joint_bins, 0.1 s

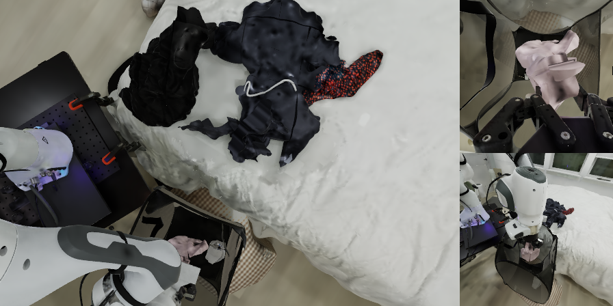R joints -41 20 -32 -125 17 141 56, 170 -534 300, 1 0 -100, 62 -79 0, 48. Camera 476 -345 1136, 2 3 -100, 84 -54 0

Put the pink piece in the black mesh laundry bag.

125 134 131 129 133 133 124 24
